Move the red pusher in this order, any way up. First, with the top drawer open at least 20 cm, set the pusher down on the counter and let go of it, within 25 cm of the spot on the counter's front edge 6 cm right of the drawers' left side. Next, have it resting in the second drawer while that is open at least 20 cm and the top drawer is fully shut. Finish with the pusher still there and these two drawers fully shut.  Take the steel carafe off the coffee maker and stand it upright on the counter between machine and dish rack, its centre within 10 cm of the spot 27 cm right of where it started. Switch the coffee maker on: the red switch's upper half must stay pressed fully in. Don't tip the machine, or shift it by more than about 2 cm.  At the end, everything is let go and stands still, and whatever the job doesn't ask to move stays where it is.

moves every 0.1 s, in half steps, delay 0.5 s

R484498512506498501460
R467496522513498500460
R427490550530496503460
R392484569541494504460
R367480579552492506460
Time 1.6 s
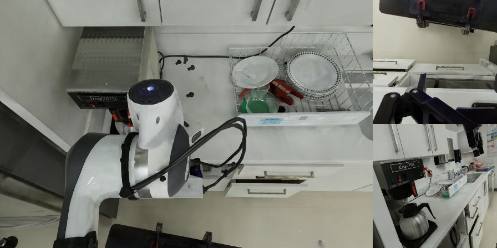C563 R492660288505598482400505502088e484595181

R357478582555492506460
R355476581558494507460
R358478581558494507463
R359478583557494510472
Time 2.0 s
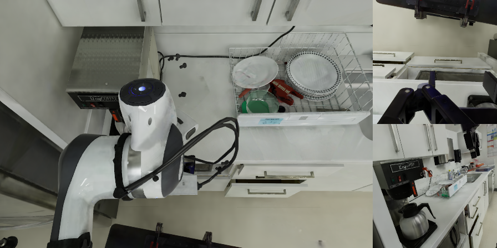C563 R485659295504600492400504499057e484595180

R361480581557494510481
R362480583554494509491
R365480583554492509500
R377484577546494508500
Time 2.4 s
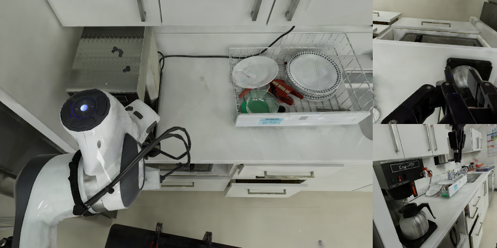C563 R463655310501598521400503495018e484597177

R394488572540494507500
R430492557530498503500
R455494546521500502500
R480496530513502500500
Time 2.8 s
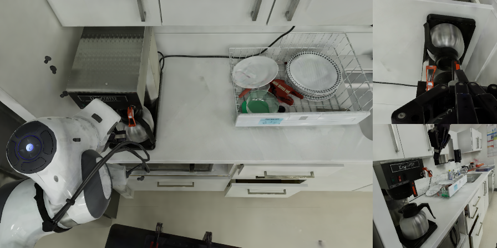C563 R442651323496587550400501490000e482597177

R494494519507502500500
R501494512
R504494509
R504496509
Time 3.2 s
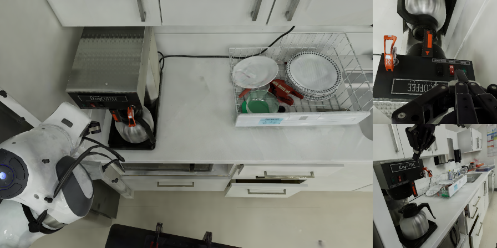C563 R427650331491576564401500486000e478596180

R504496509
R503496508
R501498504
R500498503
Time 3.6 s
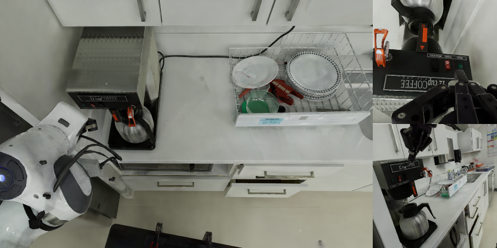C563 R426650332490575565401499486000e477595182

hold
hold
hold
hold
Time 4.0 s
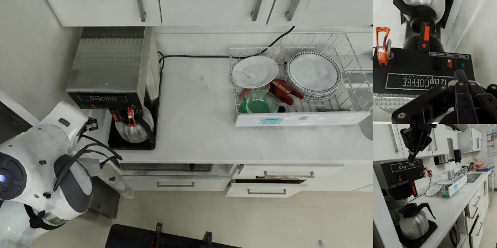C563 R427650333492574566401500487000e477595182

hold
hold
R494522519
R490544537
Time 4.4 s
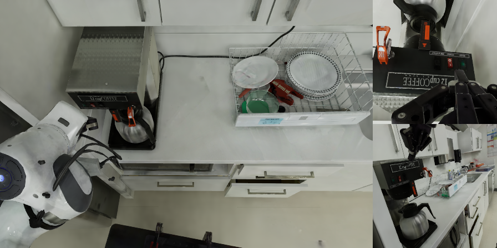C563 R427649333492574566401500487000e476595183

R490544537
R488556547500502500500
R486556551
R485544544
R487540542
R488532541
R489528538
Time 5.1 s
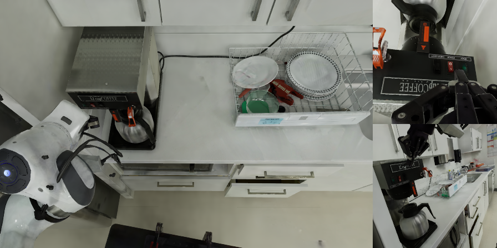C563 R426655338492574566401501488000e474594188

R492520529
R493514528
R495506524
R497504522
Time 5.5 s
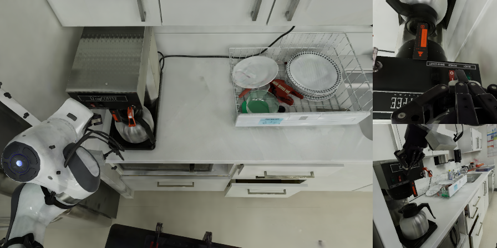C563 R425662344493574567401501489000e472592196

R497502522
R496502515
R498500514
R498500514
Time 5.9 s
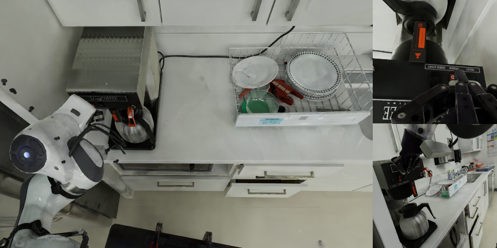C563 R424665348493574567401501489000e471591202

R498498514
R498498511
R497496510
R499498508
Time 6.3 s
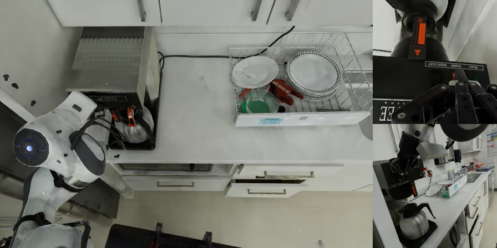C563 R424665351493574567401501489000e471591205

R499498508
R499498508
R499498508
R499498508
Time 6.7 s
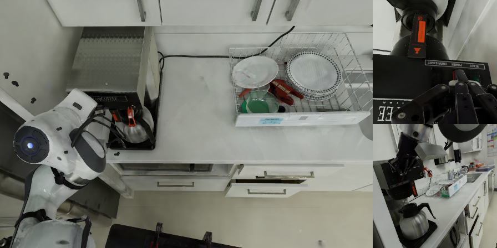C563 R424665352493574567401501489000e471591206

R499498508
R499498508
R499498508
R499498508
R499498508
R499498508
R500502490498498497500
R501508472496496491500
R506528448488490474500
R513550423480482460500
R519568416473476450500
R527580415468474447500
R532598426462470449500
R532616436457468452500
R531642454458468461500
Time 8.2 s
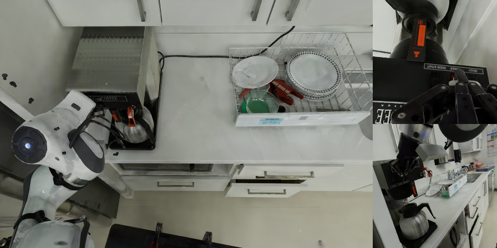C563 R423669349496578563401507485000e471591206

R530662470462470469500
R530656487476476475500
R529642498487484480500
R525614504502490483500
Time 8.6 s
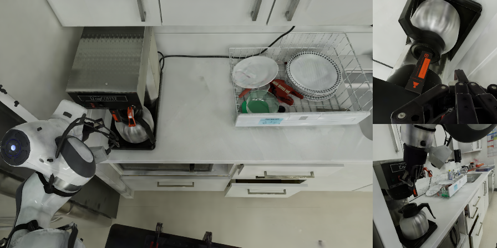C563 R427681339510586550408527471000e472591208

R518592504512494486500
R517574502519494486500
R517562500524496485500
R526554498528496481500
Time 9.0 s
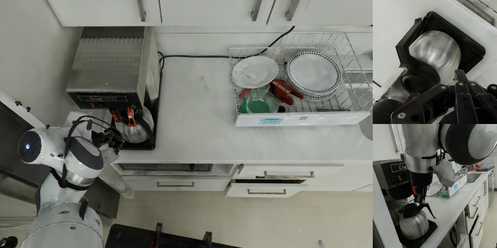C563 R433702337519589540418537456000e476591220

R533548498535498476500
R535542496540496470500
R536538495545496466500
R535530494547494462500
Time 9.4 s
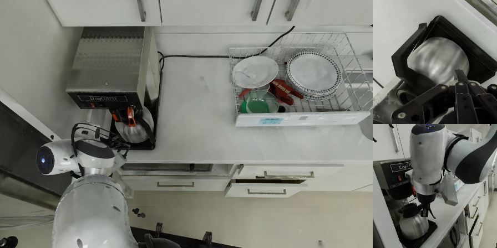C563 R436713340524583549423547458000e481592233

R536524495550494460500
R534516495549496458500
R532512496549496456500
R526508498545498454500
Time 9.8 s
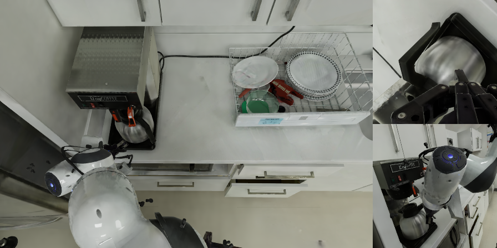C563 R442719342533568566431565468000e483595241

R521504502543500450500
R510498507535504454500
R501492514532506459500
R493490518522508469500
